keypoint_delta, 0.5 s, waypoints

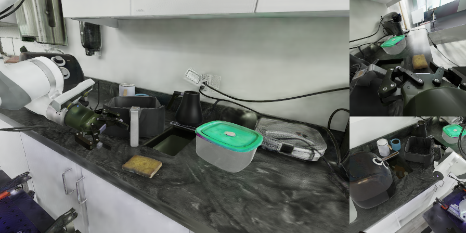R -147 257 474, 93 32 -18, -28 29 -92, 88. Camera 336, 3 35 94, 100 -8 0

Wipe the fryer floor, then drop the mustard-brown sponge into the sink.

R520503496491545480484483472
